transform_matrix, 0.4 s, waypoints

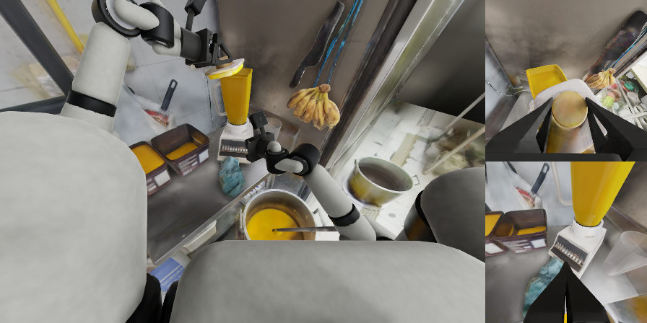R 503 41 191, 77 51 -38, 55 -83 0, 0. L 592 116 425, 61 -69 -39, -65 -72 24, 51. Base. Camera 66 60 544, 69 0 -72, 0 -100 1
right matrix: 0.315 0.551 0.772 0.503 0.204 -0.834 0.512 0.041 0.927 -0.004 -0.376 0.191; gripper: 0.000
left matrix: 0.449 -0.650 0.613 0.592 -0.106 -0.720 -0.686 0.116 0.887 0.243 -0.392 0.425; gripper: 0.051
base: 0.000 0.000 0.000

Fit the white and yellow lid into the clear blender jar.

right matrix: 0.398 0.472 0.786 0.516 0.213 -0.881 0.421 0.041 0.892 0.000 -0.452 0.178
left matrix: 0.443 -0.624 0.644 0.607 -0.205 -0.770 -0.605 0.124 0.873 0.136 -0.468 0.422; gripper: 0.011
